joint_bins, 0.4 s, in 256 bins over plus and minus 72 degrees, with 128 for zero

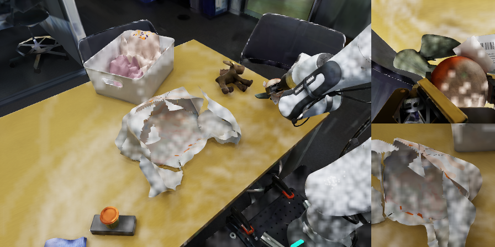R joints -22 -5 -14 -158 -18 196 -4, 461 -278 111, 58 -30 -76, 29 95 -15, 66. Camera -21 495 746, 59 -38 -71, -55 -84 0

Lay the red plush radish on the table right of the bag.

126 138 130 129 127 136 129 75
